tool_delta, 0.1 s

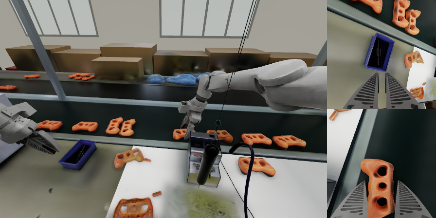R 127 561 606, -28 96 0, -12 -3 99, 81. L -452 440 369, 41 91 11, 90 -42 13, 19. Base. Camera 579, 0 54 84, 100 0 0

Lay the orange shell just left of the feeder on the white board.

R499500500500500500471 L500500500500500500502 B500500500
